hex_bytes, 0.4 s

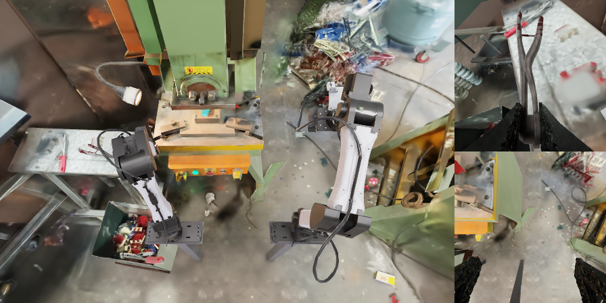R 297 663 466, 3 86 52, 100 -2 -1, 94. L -464 969 506, -84 54 11, 32 32 89, 20. Camera 984, -2 88 48, 100 2 0

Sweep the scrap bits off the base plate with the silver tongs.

80080080080080080000092A80B6256788EAADDFFF
